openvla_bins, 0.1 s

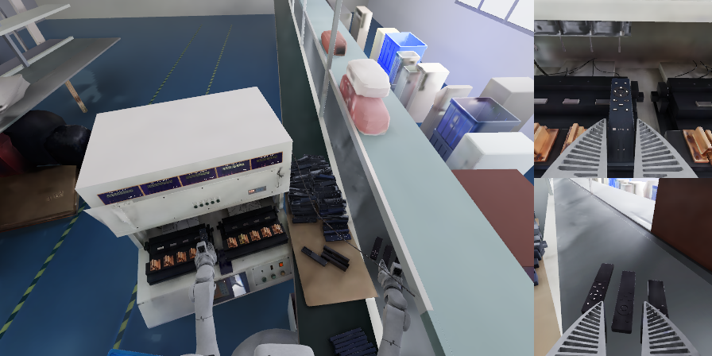R 630 449 1275, 36 -18 91, 91 27 -31, 48. L -334 368 1325, -25 -16 96, 95 -24 20, 36. Camera 1322, -2 -69 -72

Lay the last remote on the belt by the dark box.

105 125 129 129 119 119 112 139 134 120 132 132 141 0
